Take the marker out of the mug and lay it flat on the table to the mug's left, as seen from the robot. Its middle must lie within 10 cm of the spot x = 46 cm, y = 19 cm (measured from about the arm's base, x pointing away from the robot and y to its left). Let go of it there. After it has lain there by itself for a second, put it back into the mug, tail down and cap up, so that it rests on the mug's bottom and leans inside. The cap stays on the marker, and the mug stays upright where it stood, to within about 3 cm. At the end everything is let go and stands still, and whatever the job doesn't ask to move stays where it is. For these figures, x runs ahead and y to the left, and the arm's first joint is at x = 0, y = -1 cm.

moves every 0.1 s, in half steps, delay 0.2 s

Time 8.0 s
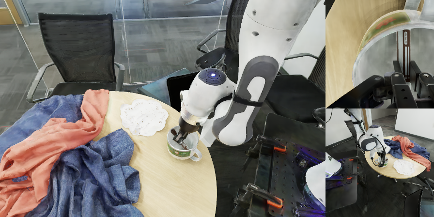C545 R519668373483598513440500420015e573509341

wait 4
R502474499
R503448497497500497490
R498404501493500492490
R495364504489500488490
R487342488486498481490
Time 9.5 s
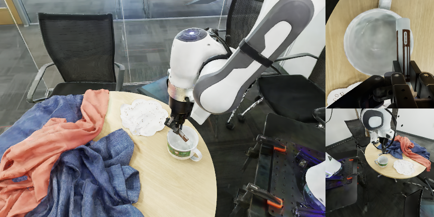C545 R514642364498600501440500420015e592495336

R476502436487500482490
R470504423486502478490
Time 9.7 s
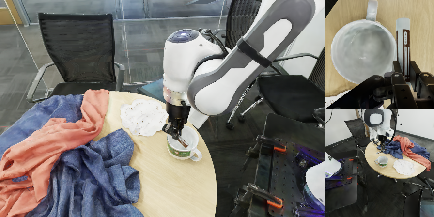C545 R513642358503600498441500419015e591495335

R472502440488502484490
R466504437488502484490
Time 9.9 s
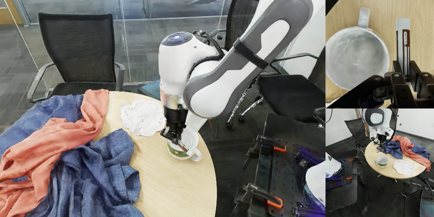C545 R512642353507600495441500419015e590495334

R468506433487502482490
R466506421486502478490
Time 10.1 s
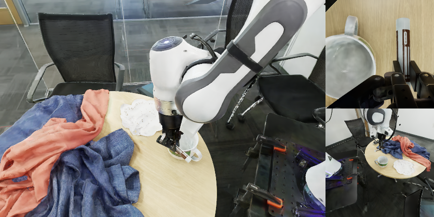C545 R511643347510599492441500419015e587497334

R469504440490502482490
R469520443489502481490
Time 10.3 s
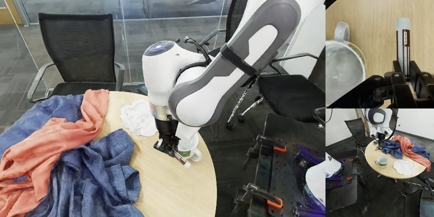C545 R509644342514598489441500419015e585498334

R471534446487502479490
R472548440483502478490
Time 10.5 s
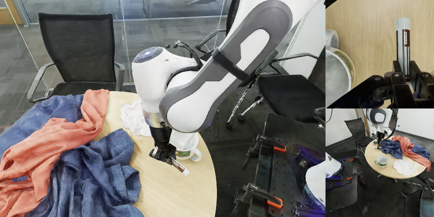C545 R508645336518597487441500419015e582500334

R471566448484504479490
R471580461486504481490
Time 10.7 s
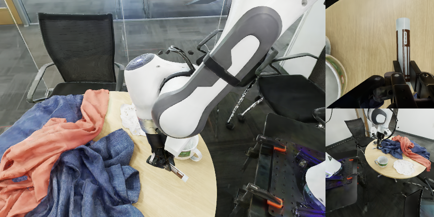C545 R507647332523596484442500419015e578503334

R475588474489502481490
R478564484491502487490
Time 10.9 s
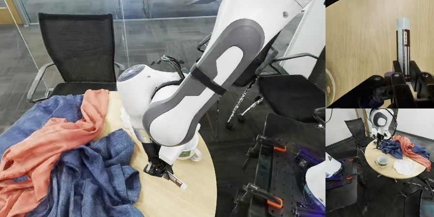C545 R506653327527594480441500419015e573507335

R479564491491502487490
R481566493491502487490
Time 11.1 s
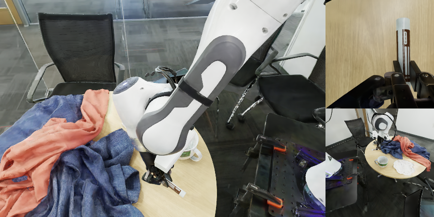C545 R505660325530593478441500419015e568512336

R482570495491502487490
R482572497494502490490
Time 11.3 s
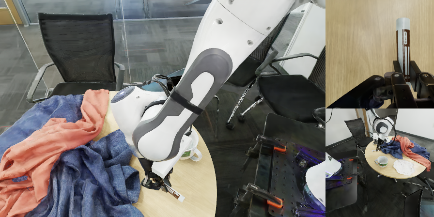C545 R505665324532591476441500419015e565517338

R483570502495500491490
R483550504498500494490
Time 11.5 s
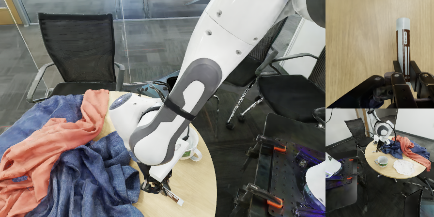C545 R505671323535590474440500420015e561522339

R484532509
R484514512
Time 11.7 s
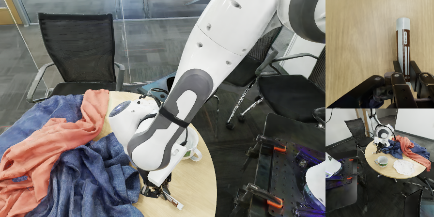C545 R505675322536589473440500420015e559526340

R485502513
R485498513
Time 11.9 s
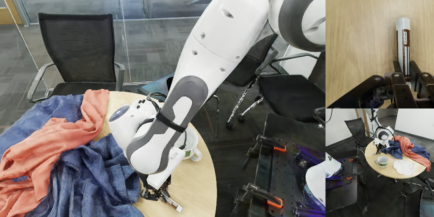C545 R504679322537589472440500420015e557530340

R489500512
R491500514
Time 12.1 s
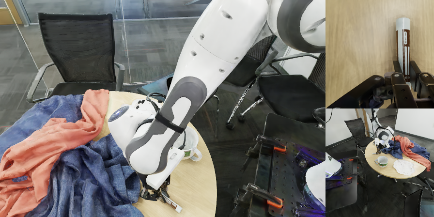C545 R504680322537589472440499420015e557530340

R492500512
R493482514500498497530
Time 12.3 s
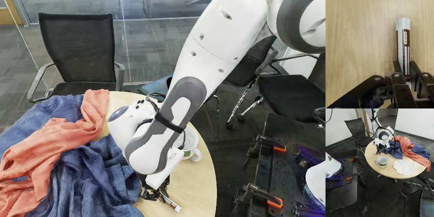C545 R503680322536589472440499420015e557530340

R491466514500498497530
R486442515502498499529
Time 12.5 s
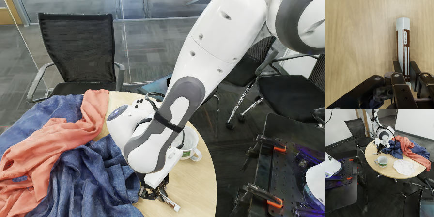C545 R502680323537589472440500420015e557531340

R485424516500498500521
R489422515500498500512
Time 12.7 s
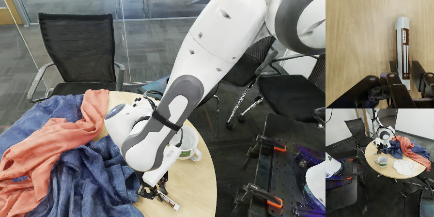C545 R501678324537588472440500420028e557531340

R496426514
R504446510
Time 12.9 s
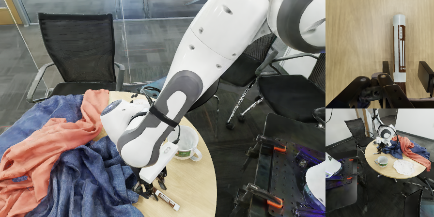C545 R499675324537589472440500420043e557529340

R510464505
R513476502
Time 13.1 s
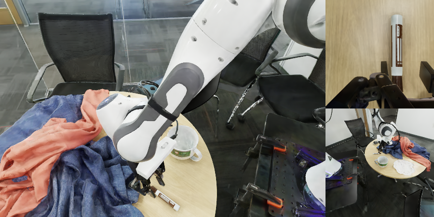C545 R498670325537589473440500420045e558527340

R514482501
R514482501
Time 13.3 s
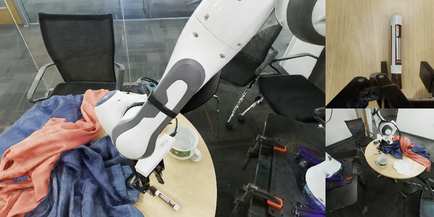C545 R497669326537589473441500420045e559526340

R513484502
R511486501
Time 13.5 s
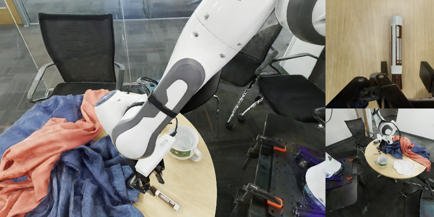C545 R498669326538589473441500420045e559526340

R509488498
R506492495
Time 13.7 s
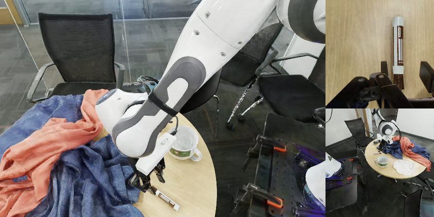C545 R498668326538589473440501420045e559526340

R502498493
R499502496
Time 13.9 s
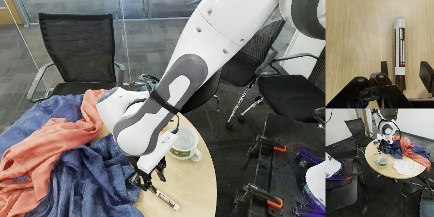C545 R499667327538589473440501420045e560525340

R497504497
R497504500
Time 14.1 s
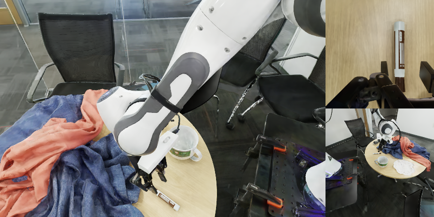C545 R499666326538588472441500420045e560524340

R496504501
R496504501
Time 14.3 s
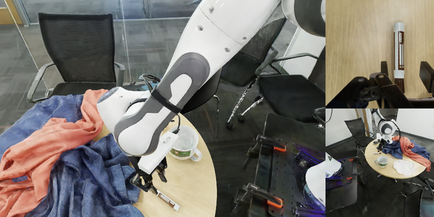C545 R499666326538588472441500420045e561524340

R496504501
R494504500
R496504498
R496504498
R494504500
R496504501
R497504500
R497504500
R497504500
R497504500
R505524493
R509540489
R512550487
